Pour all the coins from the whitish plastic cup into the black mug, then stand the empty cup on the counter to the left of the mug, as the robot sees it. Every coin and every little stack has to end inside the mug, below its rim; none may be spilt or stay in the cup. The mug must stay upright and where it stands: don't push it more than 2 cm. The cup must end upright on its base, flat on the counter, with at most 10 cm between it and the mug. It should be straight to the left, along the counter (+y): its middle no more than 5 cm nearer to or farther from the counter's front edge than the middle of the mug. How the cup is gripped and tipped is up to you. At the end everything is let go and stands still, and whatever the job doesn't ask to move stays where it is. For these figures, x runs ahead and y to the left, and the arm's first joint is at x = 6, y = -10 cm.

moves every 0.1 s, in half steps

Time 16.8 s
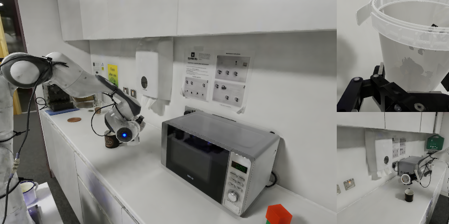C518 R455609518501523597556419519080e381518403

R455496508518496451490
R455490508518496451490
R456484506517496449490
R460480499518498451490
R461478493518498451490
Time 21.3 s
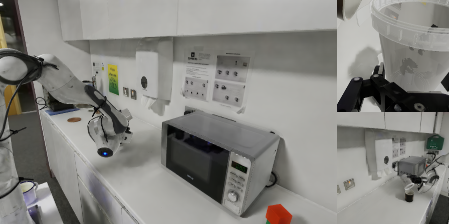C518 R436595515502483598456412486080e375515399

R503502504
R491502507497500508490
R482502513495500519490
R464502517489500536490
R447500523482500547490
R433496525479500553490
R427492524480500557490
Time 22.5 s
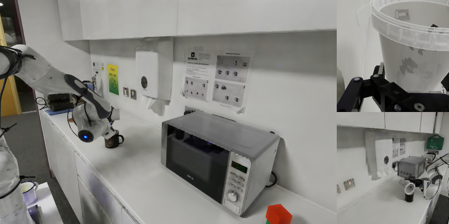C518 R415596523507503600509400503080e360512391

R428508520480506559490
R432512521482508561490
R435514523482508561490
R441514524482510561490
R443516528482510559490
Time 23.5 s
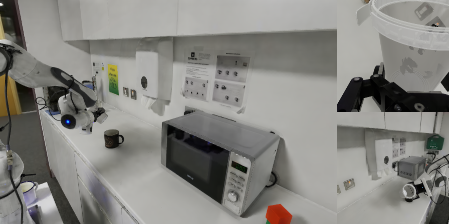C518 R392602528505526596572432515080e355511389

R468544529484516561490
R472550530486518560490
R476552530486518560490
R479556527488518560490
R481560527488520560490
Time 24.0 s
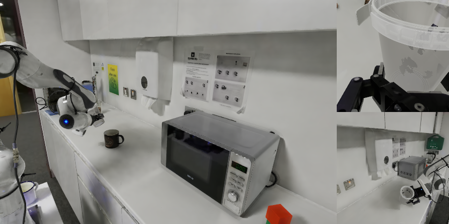C518 R387610530503532595592461510080e356512393

R485562524490522562490
R487564524490522562490
R489572524493520555490
R491572525494516547490
R493564525497512537490
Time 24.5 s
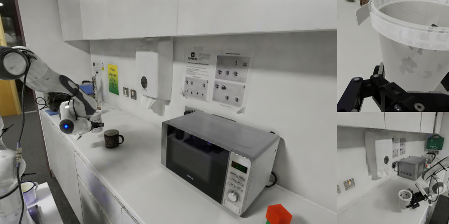C518 R385621530502537593600491501080e359513400

R495558523497508525490
R499548522498506516490
R501540522499506510490
R503534522499504508490
R505530520499504506490
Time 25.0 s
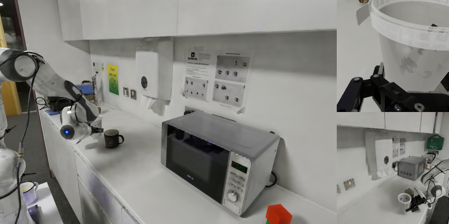C518 R384628531502537593600499499080e362515405

R505522520
R507520519
R507522519
R506524517
R508524517
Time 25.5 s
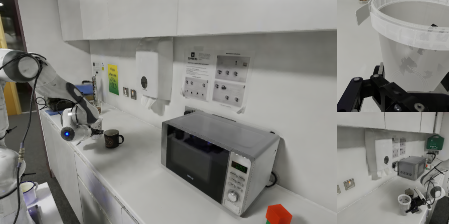C518 R384631531502538593600500498080e363516407

R508518517
R508514517
R508510517
R508506517
R508506517
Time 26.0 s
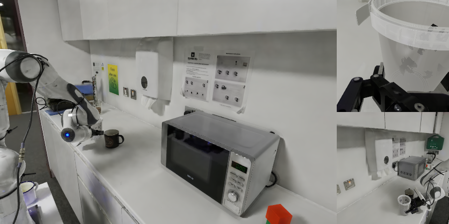C518 R384632532502537593600500498080e364516408

R506508515
R506508511
R505506505
R502504502
hold
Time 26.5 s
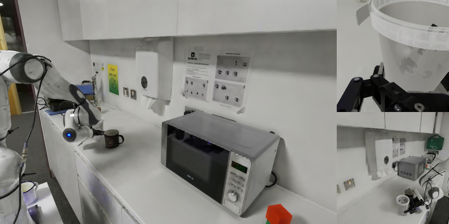C518 R385633534502537593600501497080e365517410

R497500496
R497500494
R497500494
R497500494
R497500494
R497500494
R497500494
R497500494
R497500494
R497500496
R497500496
hold
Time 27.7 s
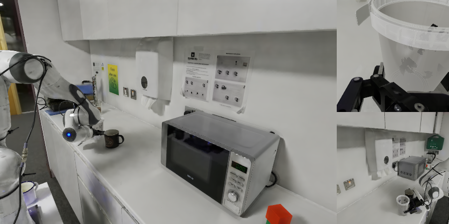C518 R385633533503538593600500497080e365517410

hold
hold
R500500498502500500514
R500500498502500500507
R500500498502500500507
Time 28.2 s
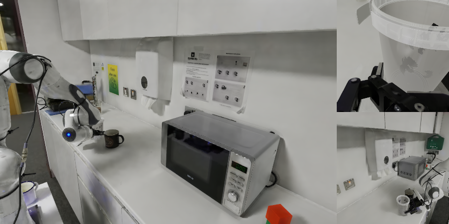C518 R385634533503538592600500497086e365517410

hold
R501492504
R503490506
R503490506
R503492506
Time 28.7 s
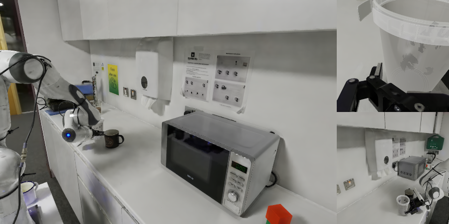C518 R384634533503538592600500497087e365517410

R503494504
hold
hold
R499498492
R498496484
R497488466
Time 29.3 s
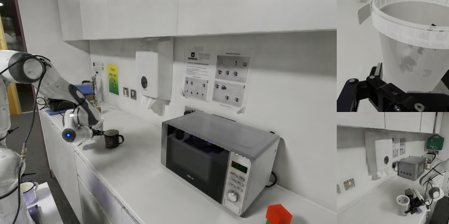C518 R385633532503537593600500497087e364516409

R495480448
R490460425
R483440407
R479426408
R476420410
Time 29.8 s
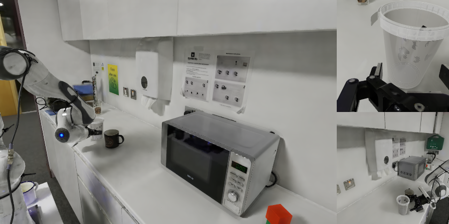C518 R384626522504536593600499496087e359513398

R479440434
R482462456496496503500
R485484476494494503500
R486500488495494505500
R487506494495496505500
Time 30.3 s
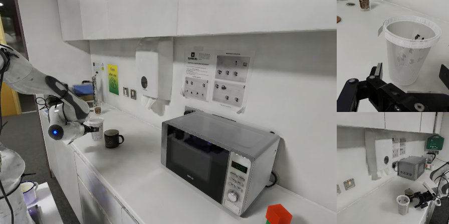C518 R383619515504535593600498496087e353511387

R487508496495496505500
R490506497495496505500
R492502499
hold
R501496504
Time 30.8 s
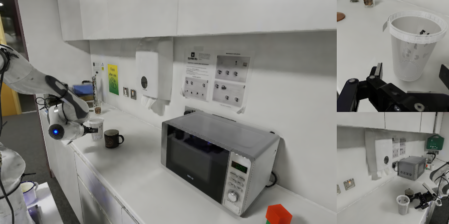C518 R381621514502538593600500498087e353511386

R503494504
R505496503
R505496503
R505498503
hold
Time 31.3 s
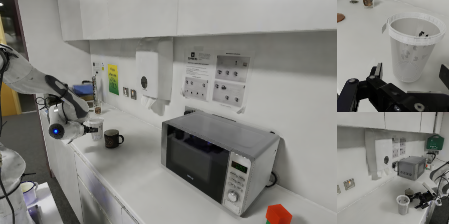C518 R382620514502537593600500498087e353511386

hold
hold
hold
hold
hold
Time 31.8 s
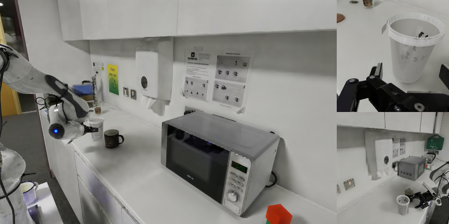C518 R382620515502537593600500498087e353511386

hold
hold
hold
hold
hold
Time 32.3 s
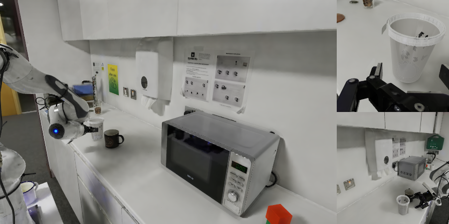C518 R382620515502537593600500498087e353511386

hold
hold
hold
hold
hold
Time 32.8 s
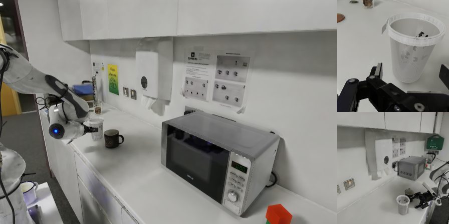C518 R382620515502537593600500498087e353511386

done
